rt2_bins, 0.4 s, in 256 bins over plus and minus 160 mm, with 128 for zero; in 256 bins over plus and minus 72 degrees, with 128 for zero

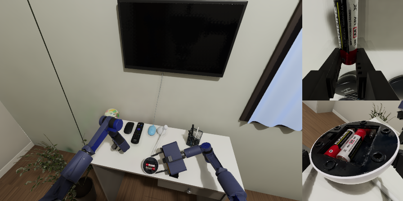R 462 -42 44, -12 93 -35, 85 27 44, 79. L 586 148 32, 20 -20 -96, 76 65 3, 13. Base. Camera 40 -3 783, 80 -2 -59, -2 -100 1

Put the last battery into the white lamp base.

0 128 128 128 128 128 128 48 129 129 144 120 115 129 255 128 128 128
